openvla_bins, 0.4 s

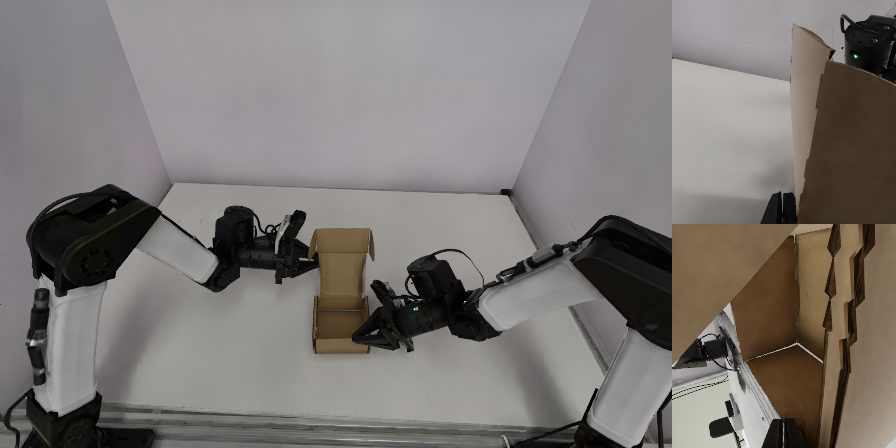R 44 218 675, -87 39 30, 49 66 58, 0. L -31 77 733, 99 10 10, 3 51 -86, 0. Camera 675, 1 -75 -66

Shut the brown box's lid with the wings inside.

128 128 128 128 128 128 0 128 134 119 137 126 131 0
